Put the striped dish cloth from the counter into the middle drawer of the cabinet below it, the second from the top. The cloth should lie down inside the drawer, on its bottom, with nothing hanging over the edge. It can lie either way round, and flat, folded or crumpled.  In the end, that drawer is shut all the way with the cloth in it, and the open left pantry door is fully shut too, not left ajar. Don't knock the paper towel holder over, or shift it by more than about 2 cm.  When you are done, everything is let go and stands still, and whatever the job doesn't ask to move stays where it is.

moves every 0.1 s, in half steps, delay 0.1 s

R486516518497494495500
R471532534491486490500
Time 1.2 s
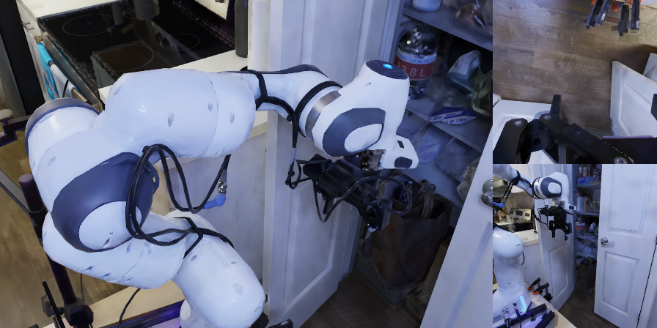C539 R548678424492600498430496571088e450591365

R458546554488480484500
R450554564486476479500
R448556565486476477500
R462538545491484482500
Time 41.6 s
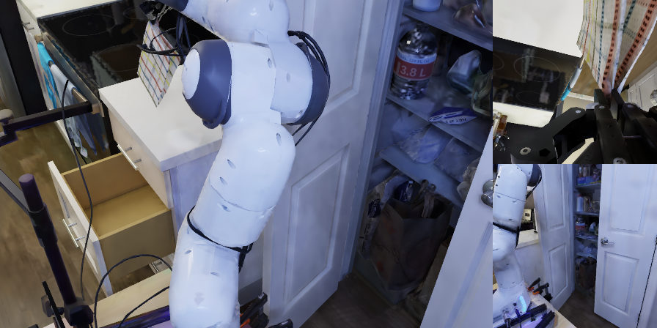C539 R440626554457576548434510425009e504588409

R442562500513480511491e590558554
R444548500511484510491e570554550
R457530502511488510491e553544540
R477508508508496508491e536532528
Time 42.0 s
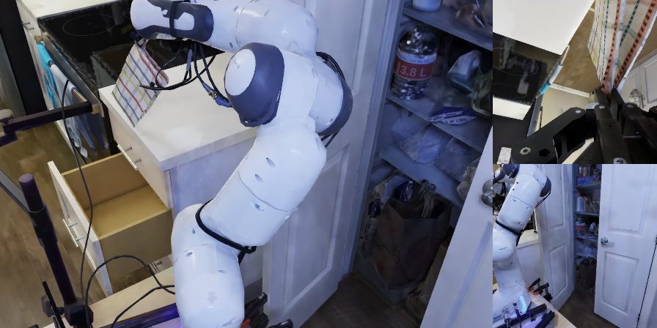C539 R430640551449573545444512418009e516595416

R498490515508502506491e520518516
R514478521505506503491
R521474526504508501491
R521472528504510499491
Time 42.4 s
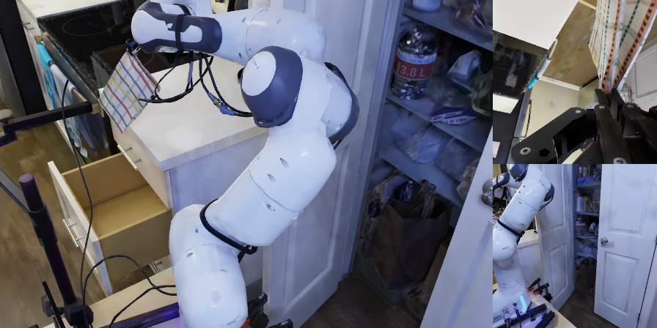C539 R425643549444571543448511415009e521599419

R521472528506510499491
R523474527505510497491
R521476526503508497491
R517482518501506498491
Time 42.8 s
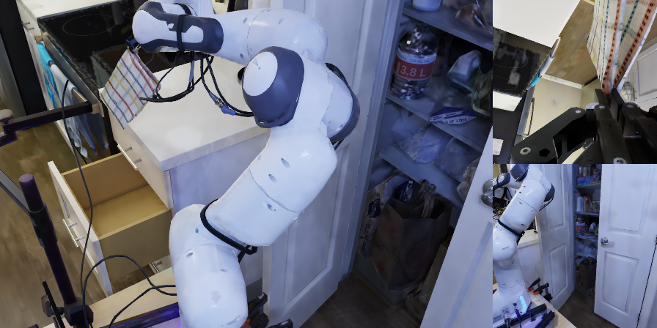C539 R426641551444570545446511416009e521599419

R511490512
R505498505
R500504500
R500506498
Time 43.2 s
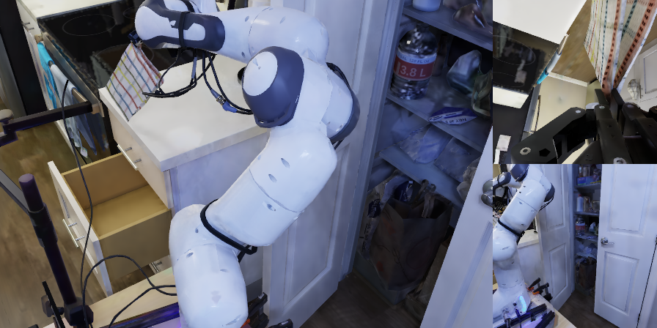C539 R428639553445569547444512418009e521599420

R500506498
hold
hold
hold
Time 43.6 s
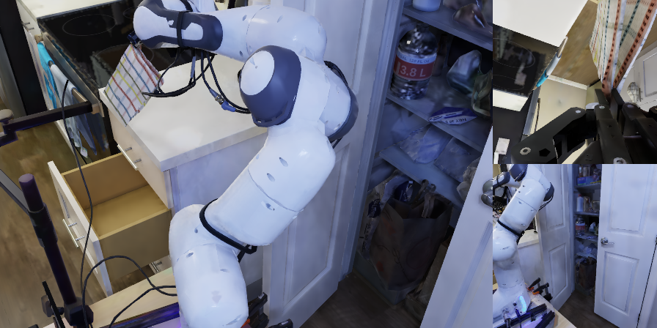C539 R428640553446570547445513418009e520599420

hold
hold
hold
hold
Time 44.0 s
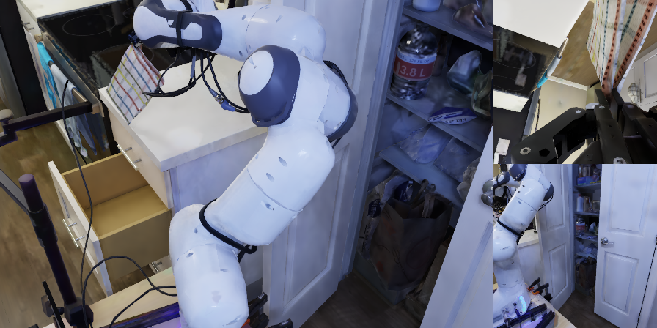C539 R428640553447570547444513418009e520599420

hold
hold
hold
hold
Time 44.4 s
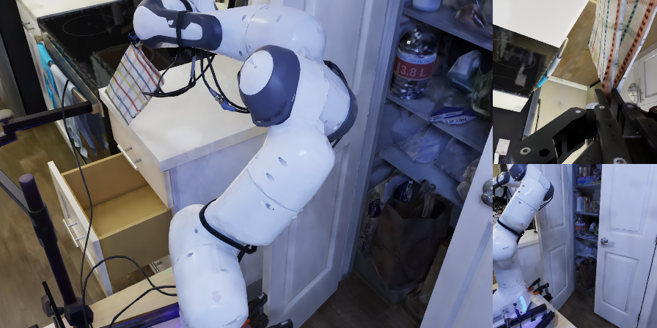C539 R428640553447570547444513418009e520599420

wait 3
R482516502496496507491
R464532505489494513491
R444552508482490519491
R430562509479488522491
R428560510479486524491
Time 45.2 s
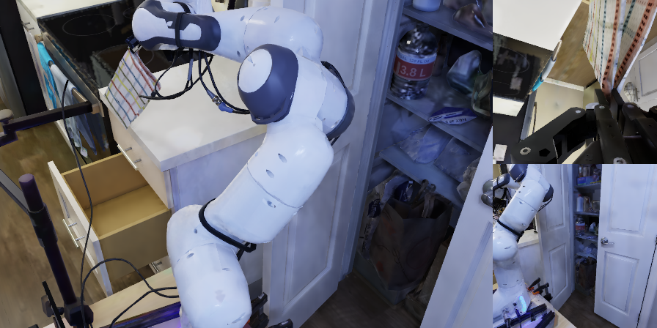C539 R425645554444571543445506417009e519600423

R431564503479488522491
R434568498480488519491
R439568497481490515491
R444574489482494509491
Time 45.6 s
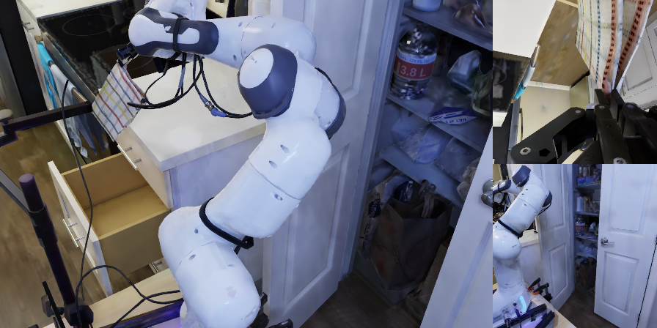C539 R416655554437570533448493415009e519606432

R446576483483496504491
R450578480482500500491
R454580472484504500491
R459584467485506500491
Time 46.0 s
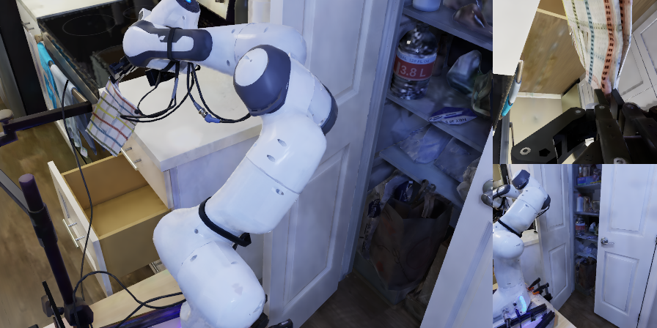C539 R409667552436572526449486415009e517609438

R465586466487508499491
R470590462489510499491
R473592459491512498491
R475590459493514498491
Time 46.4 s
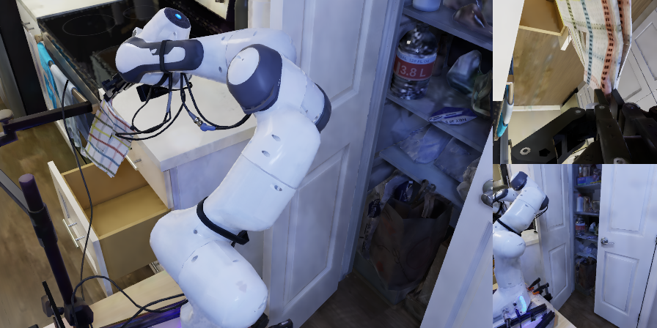C539 R404679547437575521447479418009e514610441

R479592456495514497491
R482592453495514497491
R484588454495514497491
R484588452497514497491
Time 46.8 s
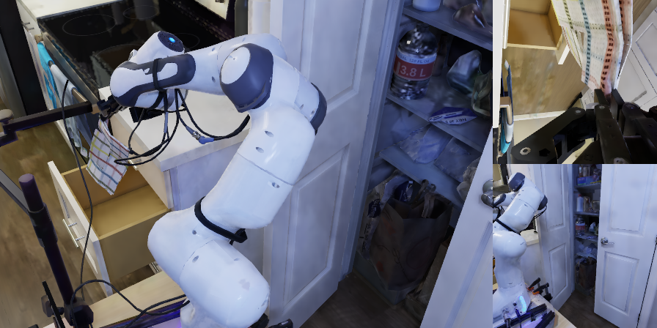C539 R400692542438575521443475422009e511611443

R484590452497516497491
R484586452497514497491
R483590457497514495491
R482590461497514495491
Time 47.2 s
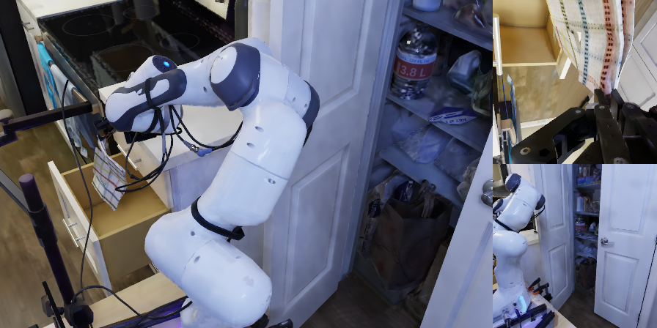C539 R398705537439576522438472427009e507611445

R481586466497512495491
R476588477496512493491
R470588487496510491491
R470582495498510490491
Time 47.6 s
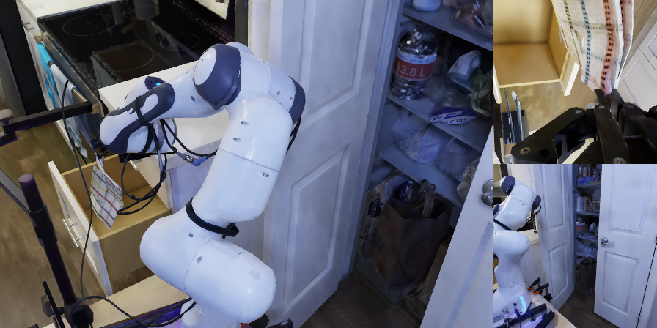C539 R395718533442578523433471432009e500612449

R464578511497508488491
R461576524497508486491
R462570530497508488491
R462574538497506486491
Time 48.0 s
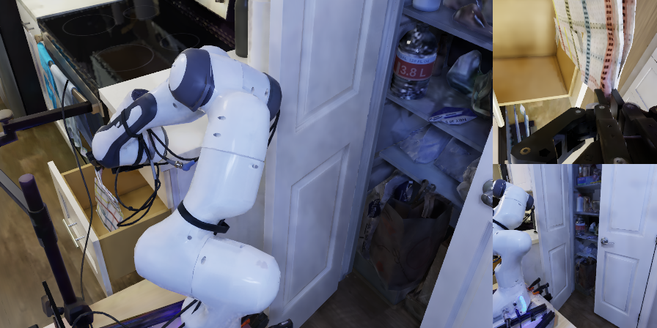C539 R391729535448582524428474435009e489615453

R463584542496506484491
R468584539497506486491
R473594542498506484491
R480600544500506482491
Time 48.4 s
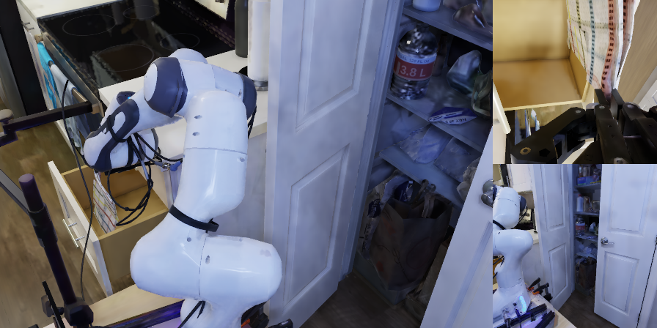C539 R387737543456586526424480438009e477619456

R487594538500506482491
R494596541503506481491
R501600543505506478491
R505592536505506480491
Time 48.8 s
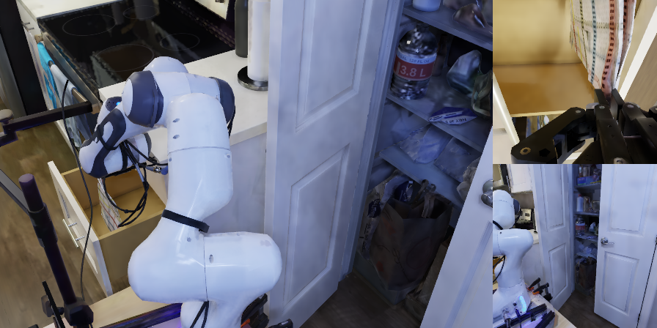C539 R386746550464589530420488441009e466625458

R507600535505504478491
R507608535504504476491
R509600527503502479491
R503612522501498479491
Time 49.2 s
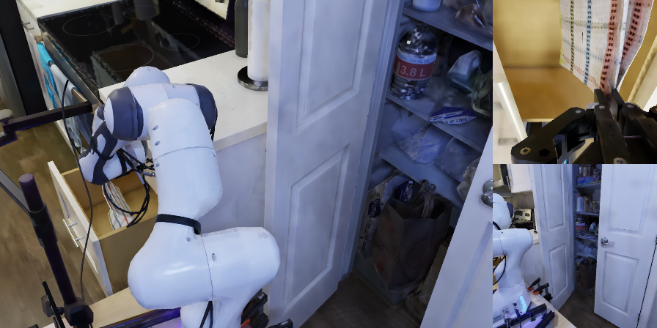C539 R388755557474590534418498443009e457632459

R502622516497494480491
R502610510496494483491
R499620502492490484491
R495626495488484484491
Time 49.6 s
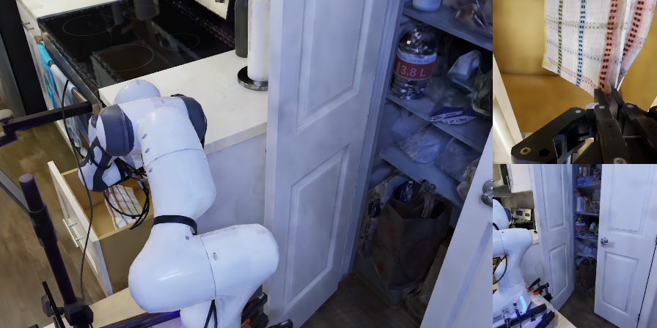C539 R388765560481592534419505442009e451641460

R494614491488484486491
R486620487485480489491
R485626481483478490491
R487612481484480492491
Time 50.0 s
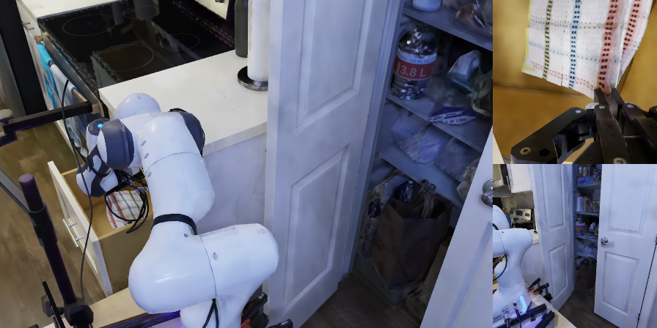C539 R386776560485595528422507437009e450652462

R487618481484478492491
R489626480482476492491
R491614482484480494491
R497592486489486497491
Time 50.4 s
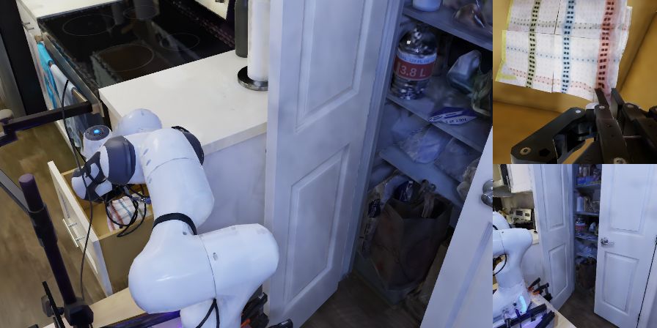C539 R384787558488597520429505430009e449664462

R502570491492492500491
R505552488494494500527
R505542486494494500527
R504538483494494500525
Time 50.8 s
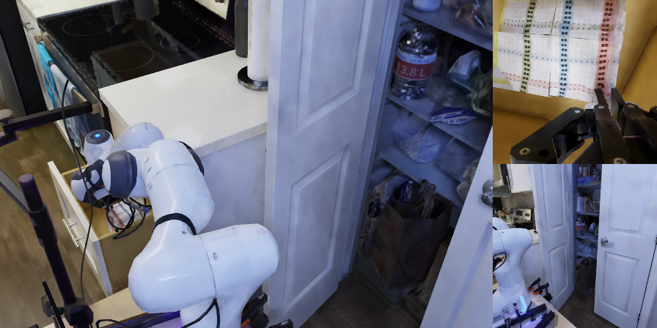C539 R383792559488598518431505428015e448673462

R505540478494494500515
R505538480496496501505
R505528486
R505514495
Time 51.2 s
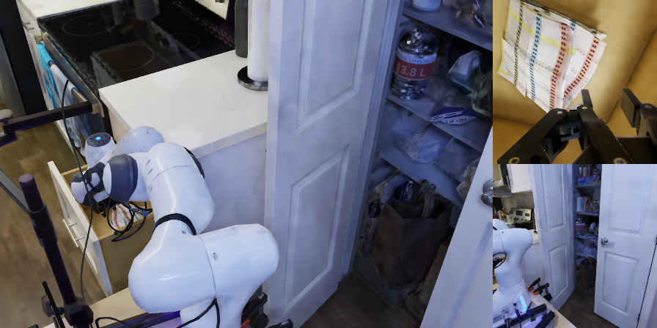C539 R383796556488598515432503426035e449675461

hold
R498492507
R497492505
R497494503
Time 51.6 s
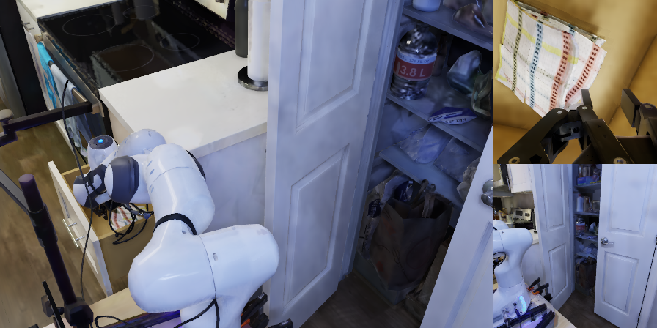C539 R384798556488598515432502426035e449677461

R500498498
R502478493502498501500
R505460488503496503500
R512424472504492509500
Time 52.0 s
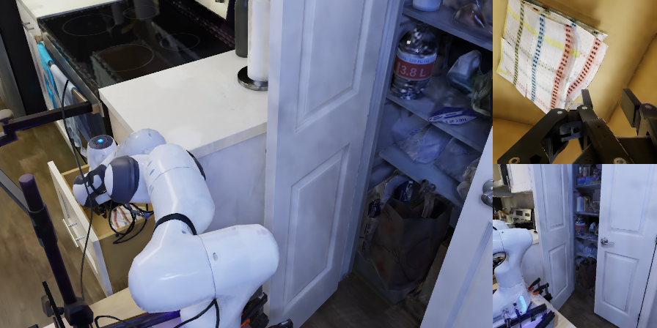C539 R383797557486598517433503426035e450675462

R518394456506490515500
R523368435510486522500
R530356414511482528500
R534392413505486519500
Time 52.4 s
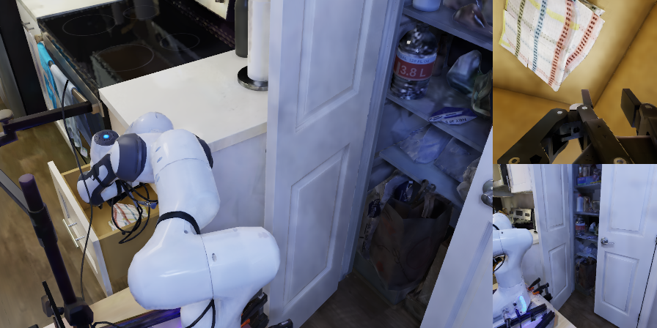C539 R380784558474594524436503423035e455663465

R538438414496490509500
R534474432494494500500
R523490451495496497500
R516494467
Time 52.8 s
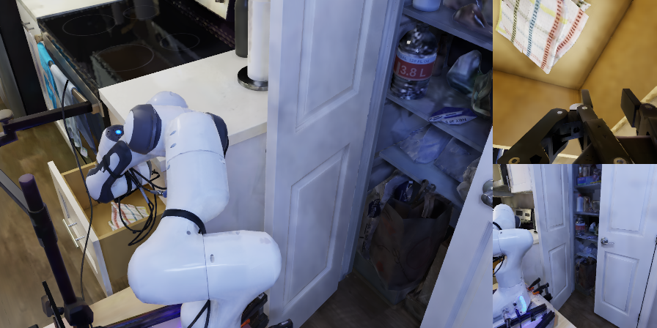C539 R383774551466591525440499420035e463648466

R515494476
R515496486
R515496492
R512500497
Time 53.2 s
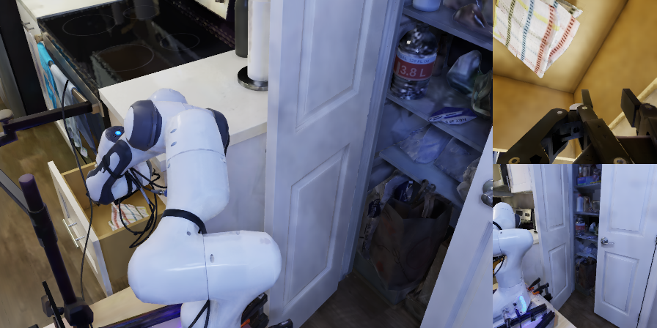C539 R384773547467591523441499419035e463646465

R506502500
hold
R497502503
R495502503
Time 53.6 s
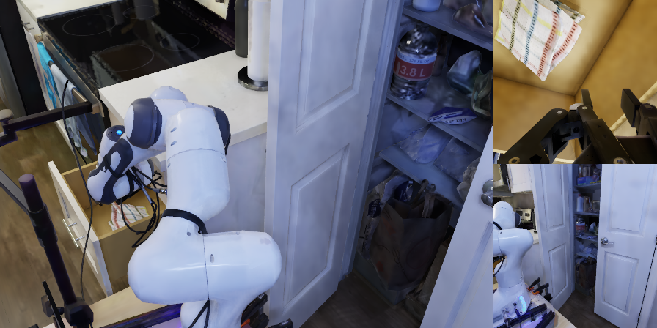C539 R385773547468592523441499419035e464644465

R495502503
R495502503
R495502503
R495502503
R495502503
R495502503
R497502503
R497502505
R499502504
R499504504
R500504502
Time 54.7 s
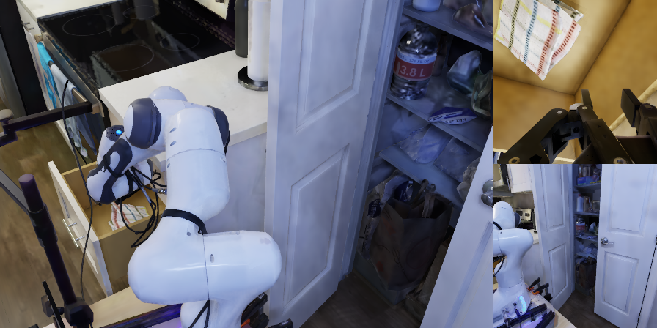C539 R385772547467592523441499419035e463644465

R498504500
R498504500
R498504500
hold
hold
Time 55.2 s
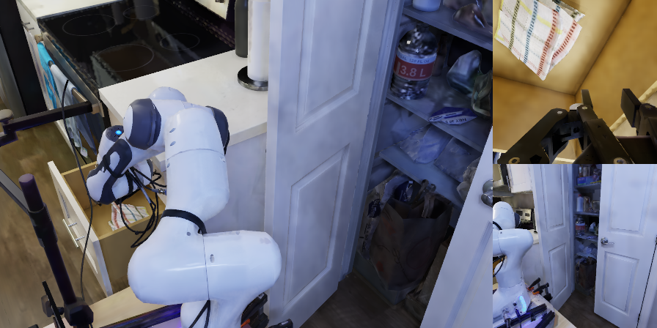C539 R385773547467592523441499419035e463645465

hold
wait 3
R495490479499494494494
R488482460497486488494
R482472435497476480486
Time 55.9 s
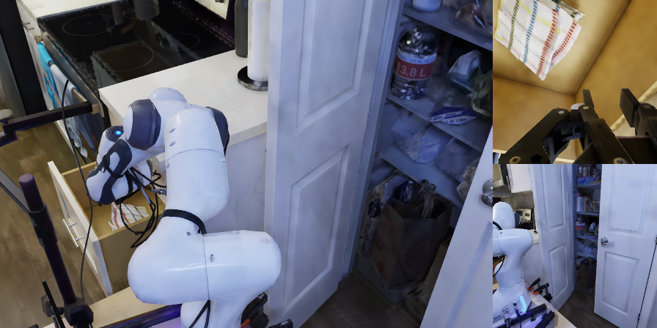C539 R384773547467592523441499419031e463645465

R483460414497468472491
R494456417497468470493
R502452411498466468491
R508450409498464466491
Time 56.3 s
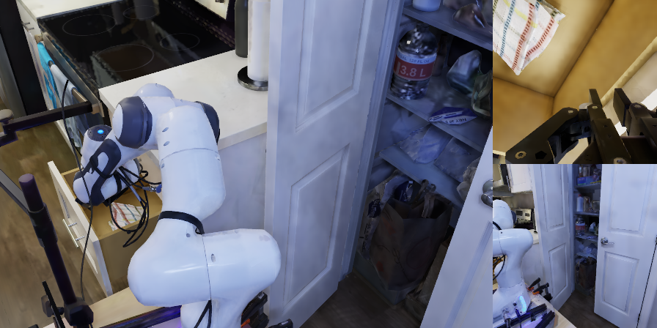C539 R377770538472594518450502413018e458640462

R517458419498466468494
R515460414499464465495
R512462408501460463494
R516470426500468469500
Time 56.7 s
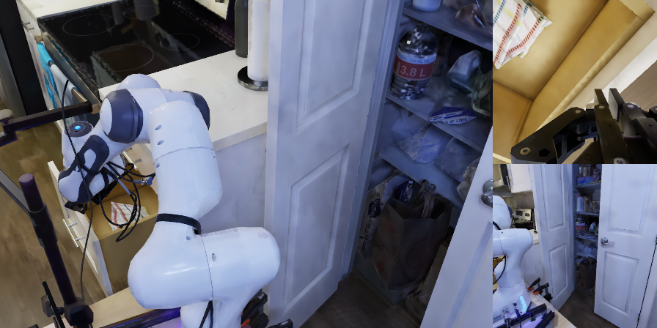C539 R374766527482597514464507407007e454633458

R514476424502466467500
R516480426505462462500
R515488422508456457500
R511490419507454455495
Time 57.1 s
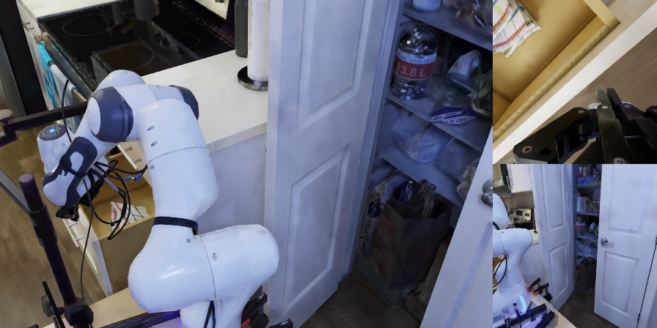C539 R371764517494599512480511403005e449629454

R512514425508456459495
R517536436509460461500
R528560464507472471500
R532580488505482480500
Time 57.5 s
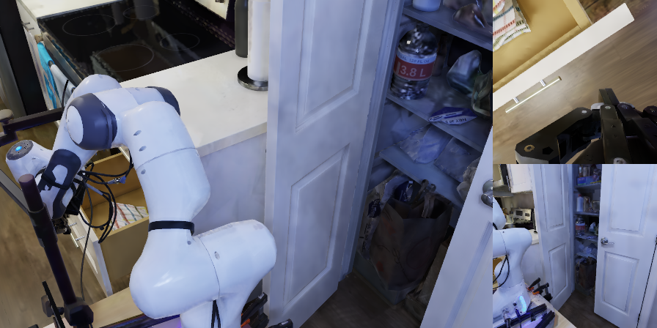C539 R368768505509598516501516401000e441629450

R532570504503490489500
R536554522502496493500
R537538532
R537520534
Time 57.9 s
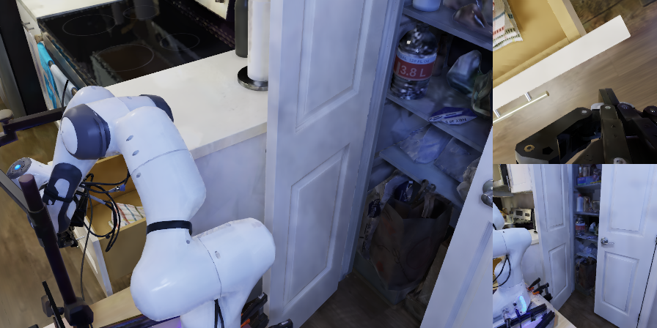C539 R373777504514598517507516401000e438633450

R537510534
R543504532502494500500
R548500533501494498500
R564500540503488489500
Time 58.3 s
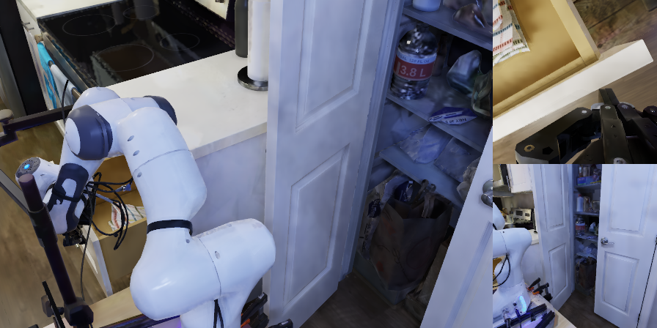C539 R377779508515597518505517402000e439635452

R584500547505484480500
R584500547507484480500
R601498557509482471500
R613496564510480465500
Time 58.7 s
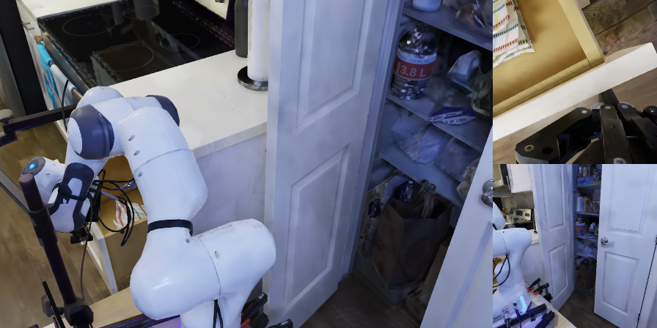C539 R382780512518596521510519402000e440635452

R613494563511480462500
R617494565513480460500
R618492567512480458500
R609492563512480458500
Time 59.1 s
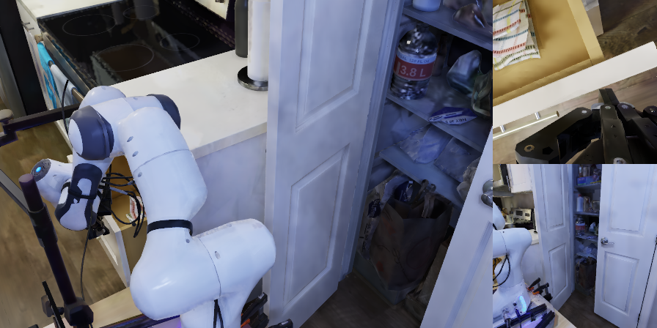C539 R394780519528592527520522405000e440635453

R609490563512480458500
R607490566512480456500
R602490563513480460500
R605490566512480458500
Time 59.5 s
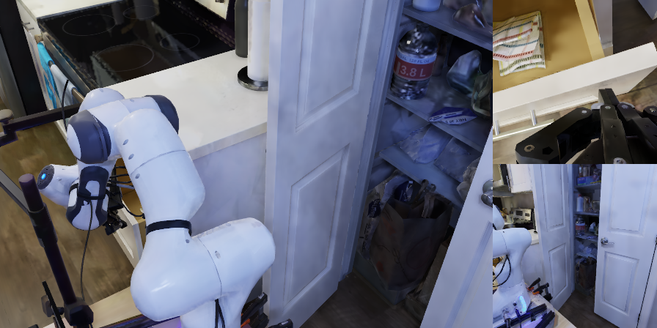C539 R406780527540585535532523408000e439637452

R608490568512480458500
R603490567511482460500
R598488564510486467500
R589488560508490473500
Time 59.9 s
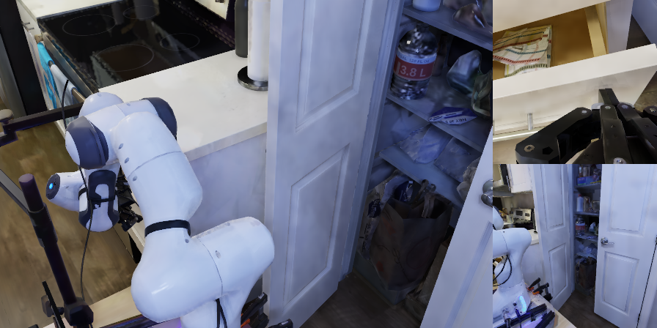C539 R417780534549576543542522412000e438639453

R579488552505492478500
R565488544504492483500
R554490536501494487500
R549492529500496490500
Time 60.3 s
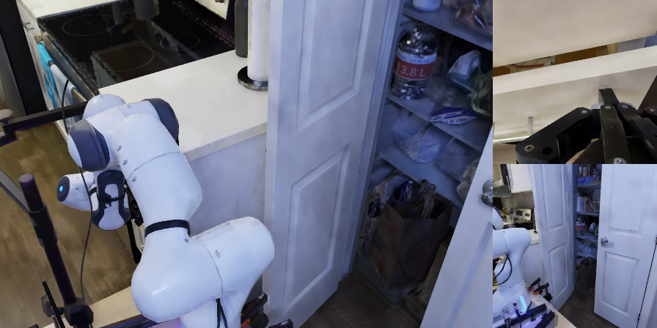C539 R425779539553571546546522414000e439640453

R546494526498496492500
R543496524498496492500
R546498526498496492500
R546498526498496492500
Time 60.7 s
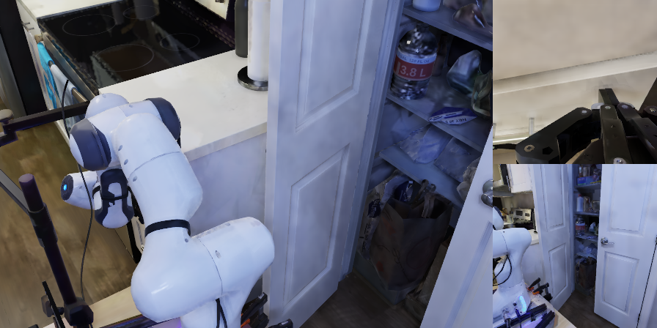C539 R428779541554570547546522414000e440640454

R548498527499496494500
R543498524499496494500
R538498521499496494500
R533498518499496494500
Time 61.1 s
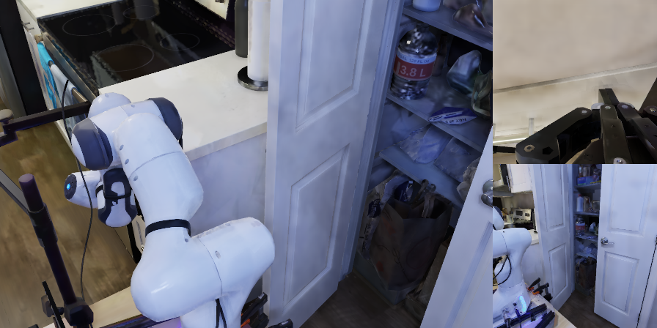C539 R430779543554570547547521414000e440641455

R531498515497496495500
R528498514497496495500
R528498514497496495500
R528498514
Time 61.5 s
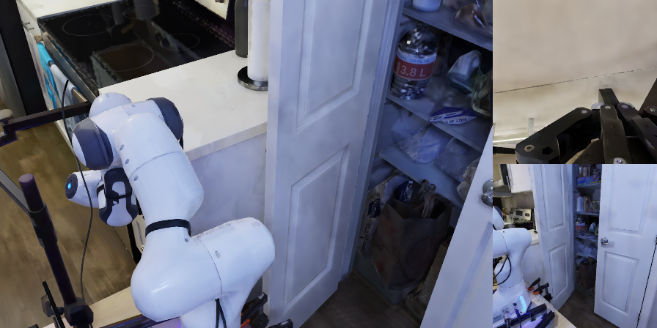C539 R430779543554570547547521414000e441641455

R528498514
R528498514
R528498512
R514494499
R499488486
R485468458503502495500
R470450431504502493500
